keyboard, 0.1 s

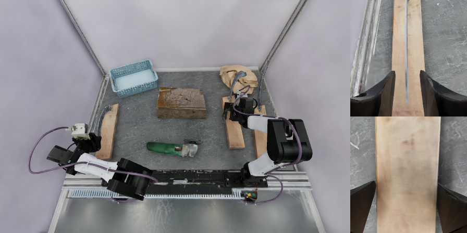R 311 834 476, -3 71 70, 100 7 -2, 86. L -420 726 297, -4 40 92, 100 0 4, 35. Camera 855, -3 87 49, 100 3 0

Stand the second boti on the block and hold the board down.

R> x1 L> x1
